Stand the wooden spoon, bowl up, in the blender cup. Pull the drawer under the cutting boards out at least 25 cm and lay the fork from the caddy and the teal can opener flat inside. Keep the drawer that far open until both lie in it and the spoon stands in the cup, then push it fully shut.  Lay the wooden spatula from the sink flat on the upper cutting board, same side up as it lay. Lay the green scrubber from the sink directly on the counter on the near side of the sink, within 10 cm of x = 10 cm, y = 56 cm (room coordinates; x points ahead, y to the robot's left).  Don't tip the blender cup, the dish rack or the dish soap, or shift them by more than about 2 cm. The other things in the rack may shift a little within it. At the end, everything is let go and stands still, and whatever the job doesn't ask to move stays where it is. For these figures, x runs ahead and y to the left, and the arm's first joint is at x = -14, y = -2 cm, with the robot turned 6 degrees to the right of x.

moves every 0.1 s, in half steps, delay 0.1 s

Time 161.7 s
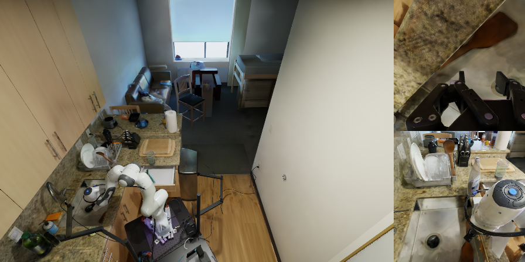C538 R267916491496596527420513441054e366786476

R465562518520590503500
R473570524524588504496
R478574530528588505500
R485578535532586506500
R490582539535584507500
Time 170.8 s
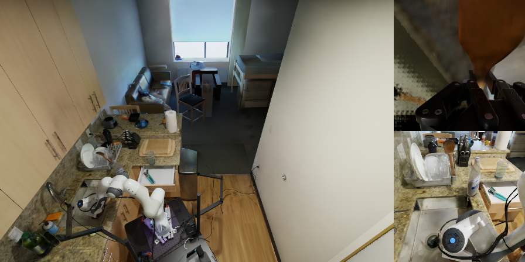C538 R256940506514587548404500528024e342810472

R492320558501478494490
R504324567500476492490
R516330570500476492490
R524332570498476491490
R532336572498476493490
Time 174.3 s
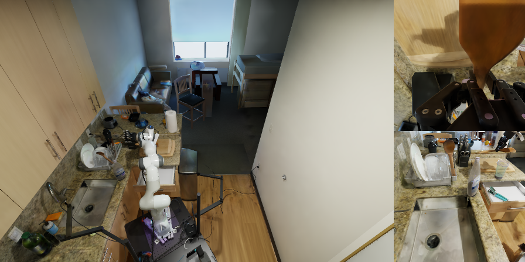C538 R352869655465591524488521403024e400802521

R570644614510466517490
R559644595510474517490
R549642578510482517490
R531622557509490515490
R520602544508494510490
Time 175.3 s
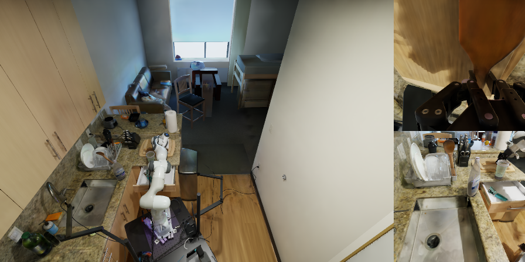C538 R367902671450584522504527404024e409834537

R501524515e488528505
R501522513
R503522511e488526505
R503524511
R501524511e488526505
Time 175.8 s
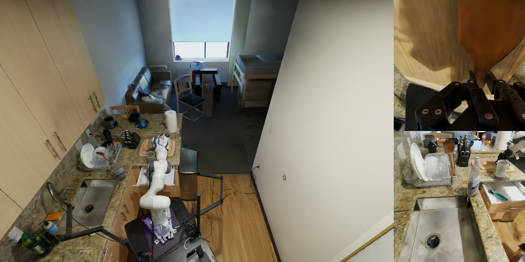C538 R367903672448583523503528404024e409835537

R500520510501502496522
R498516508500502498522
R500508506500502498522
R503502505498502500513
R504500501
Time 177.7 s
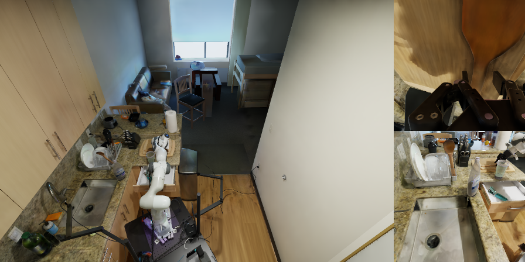C538 R367905673450583523503528404045e407838538

R460394486500498502500
R432366475499496504500
R395360459499494506500
R371368447498492508500
R358384432496490509500
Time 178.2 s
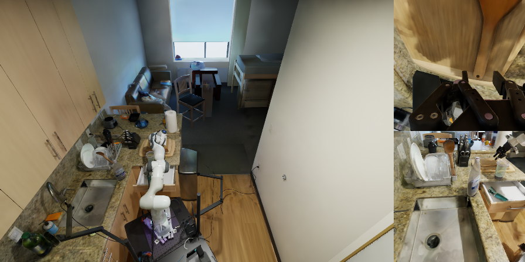C538 R354884672448582524504530405045e404831536

R354398423493490511500
R357408413493490513500
R359414405492488515500
R359422395494488517505
R361430389494488517505
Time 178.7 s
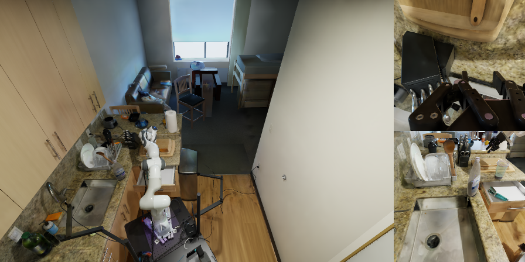C538 R326866659441579518509528404046e397819531

R361444381496488517500
R363456373496490517500
R364468365496490516500
R370478359496490516500
R373482355498490516500
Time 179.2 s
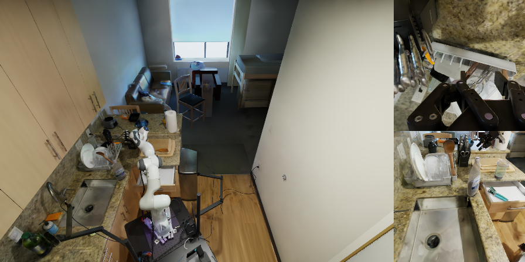C538 R298857640431572509514526404050e392807524

R375482356498488516500
R377484356501488515500
R377482358502488515500
R381482365504488516500
R388484371504488516500
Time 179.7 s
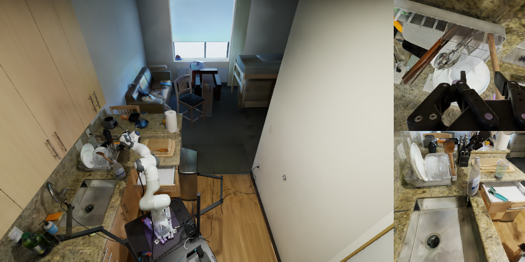C538 R272853616424565501518523404050e389800517

R416488399505492512500
R443492424506494510500
R474494454507498506500
R496496474505498503500
R506496485506500501500
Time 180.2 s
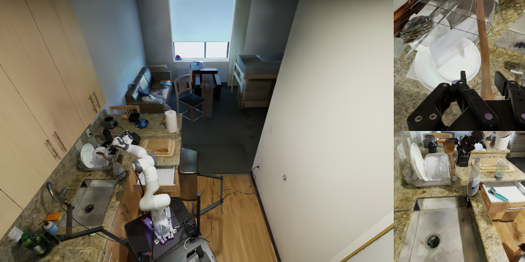C538 R259852604421561498521523405050e386798514

R507496487506500501500
R507496487506500501500
R507496487506500501500
R507498487
R505502487
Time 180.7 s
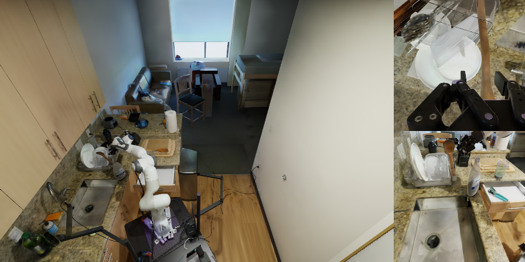C538 R259851603420560499520525405050e386797513

R505504489
R502506492
R500504498
hold
R497498503
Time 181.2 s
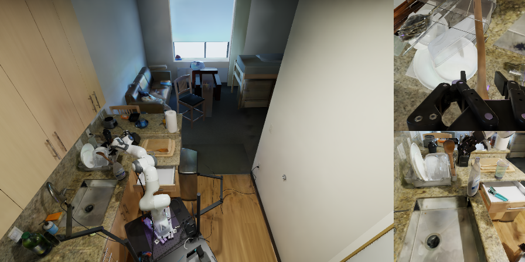C538 R260852602420561499520526406050e387795512

R495498503
R495498503
R495498503
R497498503
R497498503
R497498503
R497498503
R497498503
R497498503
R497500503
R498500501
R498502501
R496502501
R480520491501496502500
R462536478505494503500
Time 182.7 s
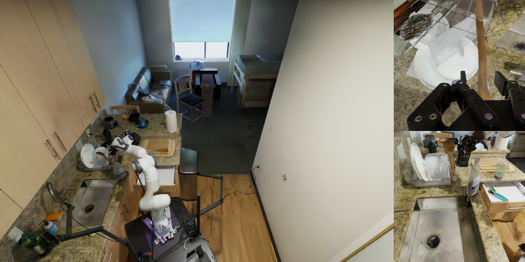C538 R260851602420560499520526406050e386796512

R445552474507494504500
R434560475507496504500
R438556483505496503500
R445546490
R459528500
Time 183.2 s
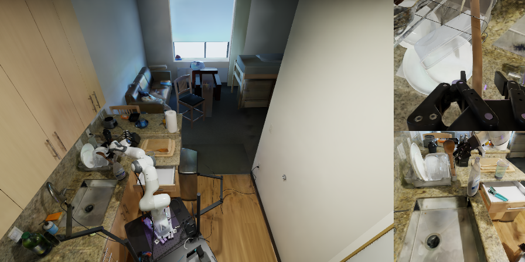C538 R250861597419558497523528407050e383800515

R469518507
R479512509
R483510510507500498500
R488508507507500498500
R492506506507500498500
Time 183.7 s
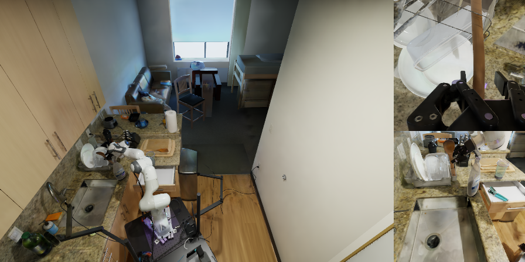C538 R245863597418557497522528407050e380803516

R497506505507500496500
R499506506507500496500
R500506506505500495500
R500506506505500495500
R501506504505500495460
R499506504503500497460
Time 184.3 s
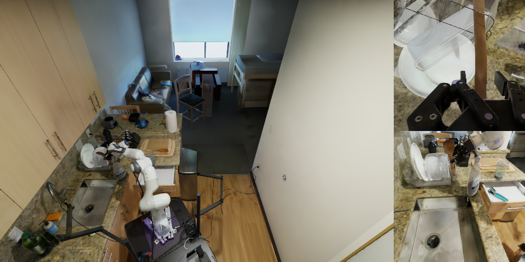C538 R245863597418557498523529407047e379804516

R500504502502500499460
R501502502500500498463
R502500500500500500473
R502500500498500500481
R502500500498500500482
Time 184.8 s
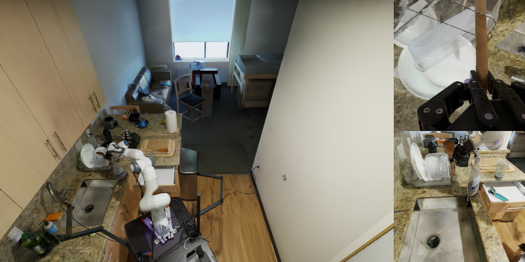C538 R245864598419558499523530408019e379804516

R502500500498500500482
hold
hold
hold
hold
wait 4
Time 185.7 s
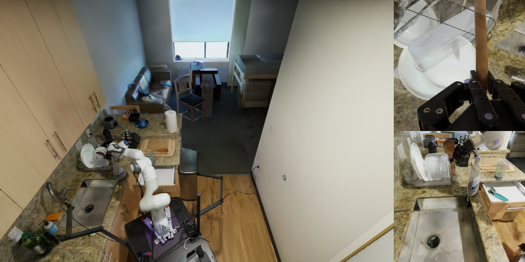C538 R245864598419558498523530407019e379804516

hold
hold
R502470492
R504438484
R504400476
R506368468
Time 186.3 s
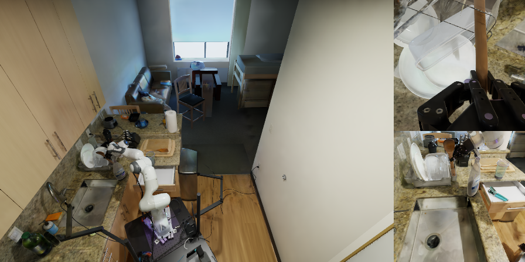C538 R245860598418558498523530407019e379803515

R511344466
R514334468
R552358497493508496490
R588386526486514497490
R627428552480520497490
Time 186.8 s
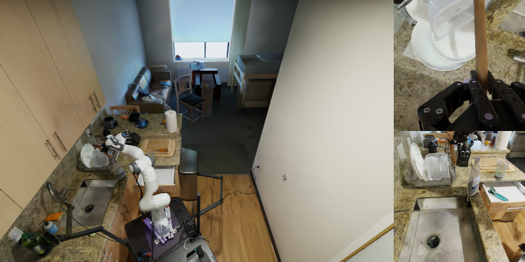C538 R249832598418558500520529407019e383795510

R652460567476522498490
R665476568471522501490
R665484559470524503490
R661486548470524505490
R657486541472524505490
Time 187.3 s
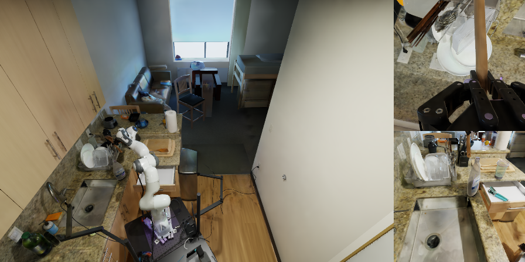C538 R279827616420559505506516401019e393791510

R654486534472524505490
R653486532472524505490
R651486529473524508490
R649486529473524510490
R648488528475526510490
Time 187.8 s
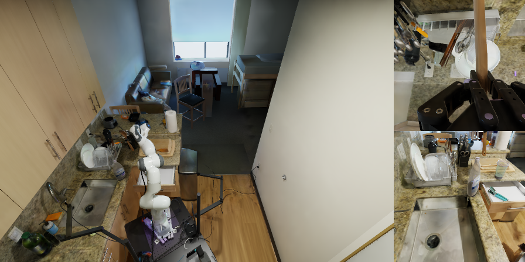C538 R311825629420559509490501401019e403789510

R646490528475526510490
R642492525476524513490
R641490523476524515490
R634490523478524515490
R630488524480524516490
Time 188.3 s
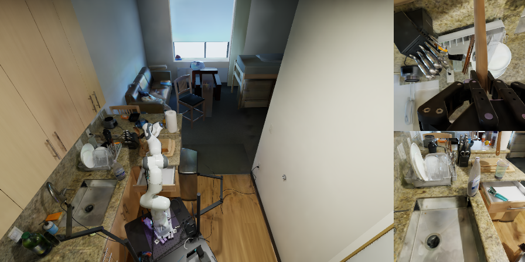C538 R342827638420559514474487404019e412788510

R597486516484518515490
R566482508488512514490
R525480500493506513490
R497480497495502511490
R481482495497500512490
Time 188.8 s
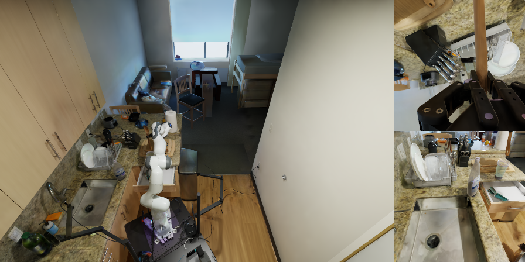C538 R359827641421558517465480408019e417788509

R479482495497500512490
R479484495499500512490
R479484495499500512490
R483488496500500508490
R487494495
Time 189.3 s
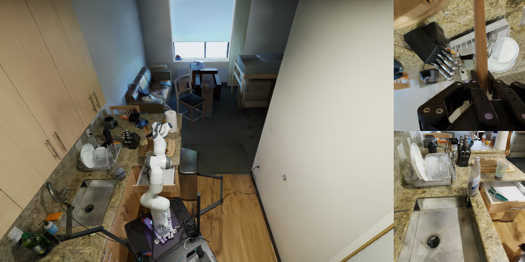C538 R357825641418555517466478409019e417788509

R493498496
R497500497
hold
R502504499
R502502499
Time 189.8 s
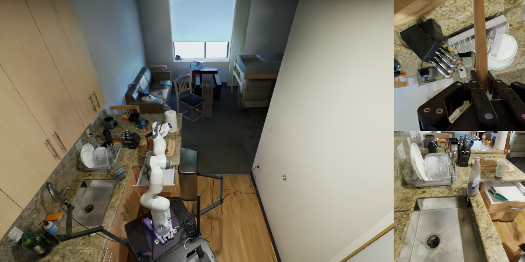C538 R356825641418554517466477409019e417788509

hold
hold
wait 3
R502526499
R503554497
R503580495
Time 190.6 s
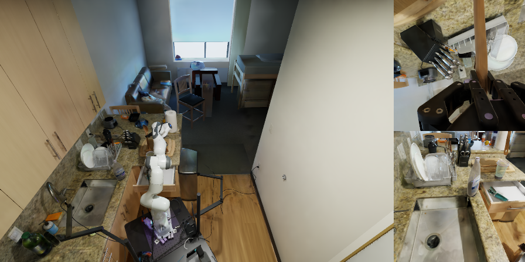C538 R356827641418554517467477409018e417788509

R503596495
R501602494
R501602496
R500600498
R500600500
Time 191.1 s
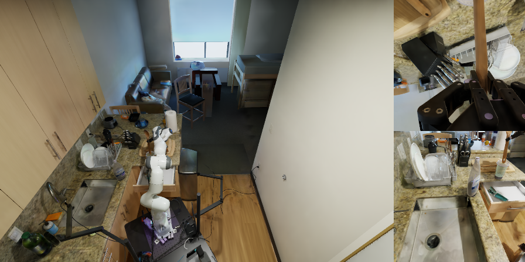C538 R357846639418555517466477409018e417789510

R498600501
R497600503
R497588505
R497576505
R496554507
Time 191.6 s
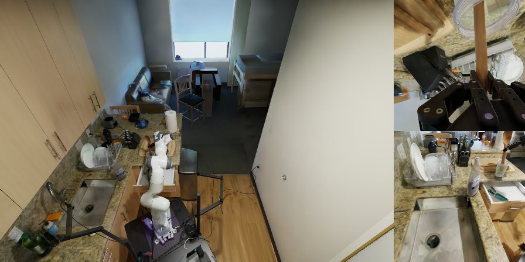C538 R358864637418555517466477409018e418791512

R496538509
R496524509
R495518511
R495512511
R493508511
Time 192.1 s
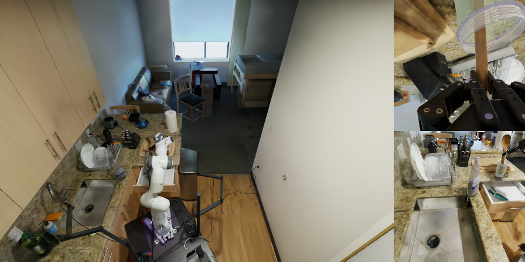C538 R358869637418555517466477409018e419792513

R493504511
R493502511
R495502511
R495502511
R495502511502500500527
R495502511502500500527
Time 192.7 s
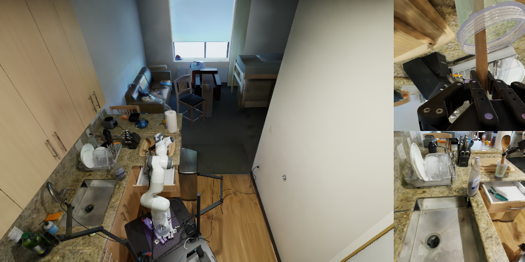C538 R358870637418555517466478409019e419792514

R498500510502500500527
R498498508501500502518
R499498506500500502509
hold
hold
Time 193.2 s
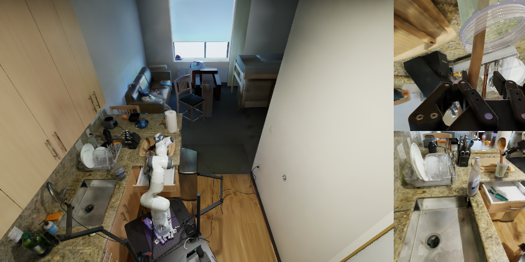C538 R357870639418554518466478409046e419793514

hold
hold
hold
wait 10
R532480494
R563460487
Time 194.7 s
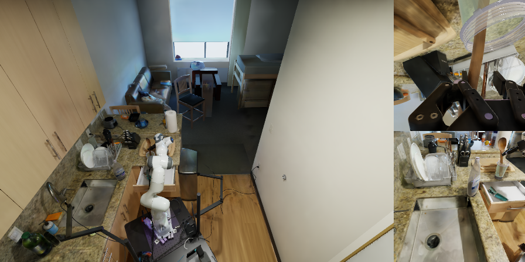C538 R357869639417554517466478409046e419792513

R584422467495502495500
R595390447490506489500
R539368427480516483500
R481364409473524477500
R406396407471530474500
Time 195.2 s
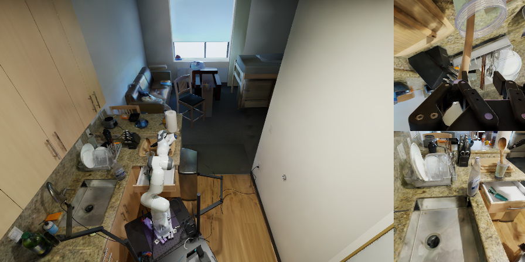C538 R367850634419556517461471413046e419786506

R359430411474536473500
R337472435482540475500
R332502454487540478500
R336524472492540482495
R341536485496540484495
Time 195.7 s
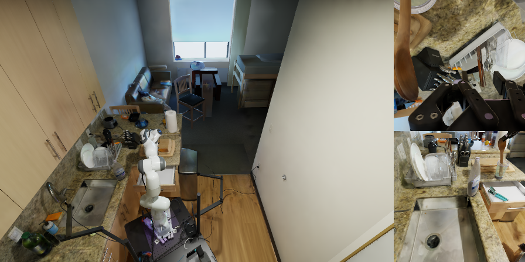C538 R334839623429567524442464427044e406778493

R342540496498538485500
R340542506501536488500
R334544514502536490500
R329544525504534493500
R324544535505534495500
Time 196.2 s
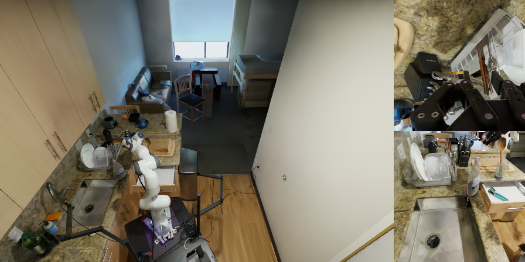C538 R302846619442573536425468443040e395781496

R323544541507532498500
R326544545509530498500
R328542546511528499500
R363530544511522499500
R393520541510518500500
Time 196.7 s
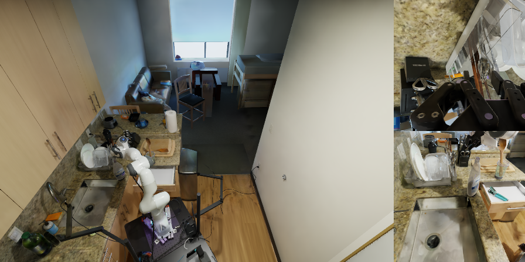C538 R271855621451574546415470457040e378792503

R439506538510510500500
R473498534508506500500
R493492527507504498500
R499492520507502498500
R499494512505500497500
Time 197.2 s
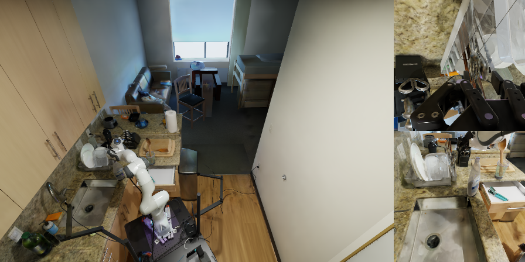C538 R264856625453572550413470461040e370799506

R497498505
R497502503
R498504501
hold
hold
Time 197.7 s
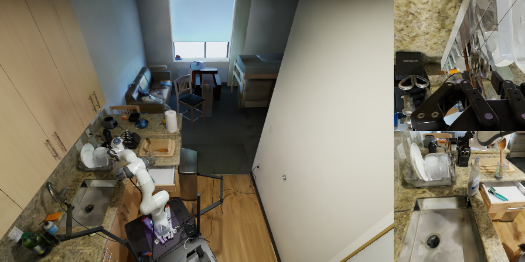C538 R263856626453572551413472460040e369800506

hold
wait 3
R491520504499506496500
R479544509498514491500
R469560515499514489500
R460570519500512492500
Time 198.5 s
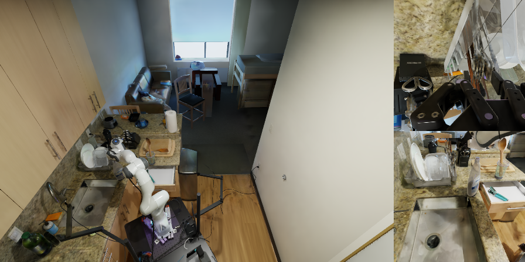C538 R263860626459575552410475465040e367803506

R462564521501508496500
R470554528502506499500
R481538526
R486524523
R489516518
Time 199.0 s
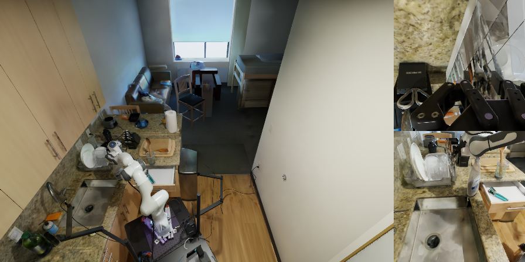C538 R258870629462576554408477468040e360811508

R491512512
R494508509
R497504505
R499502506
hold
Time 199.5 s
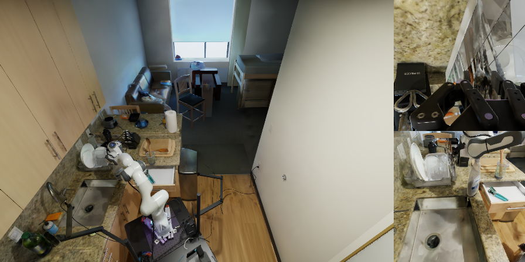C538 R256872630462575554408477468040e359814509

hold
hold
R500502502500500500460
R500502500500500500460
R500500500500500500463
